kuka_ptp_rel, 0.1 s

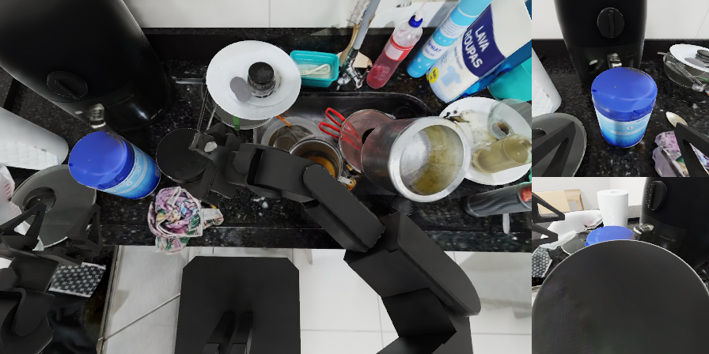R joints -41 33 51 -98 -58 28 32, 424 0 205, 22 91 -34, 97 -24 0, 92. L joints -9 -33 -25 140 6 40 -51, 331 224 201, 94 -1 -34, -1 -100 0, 99. Camera 283 -146 624, 26 2 -97, 1 -100 -1

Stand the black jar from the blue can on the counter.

R: PTP_REL {A1 1.05, A2 1.10, A3 -0.09, A4 0.83, A5 0.87, A6 1.54, A7 -1.82}
R: GRIP(80.3)
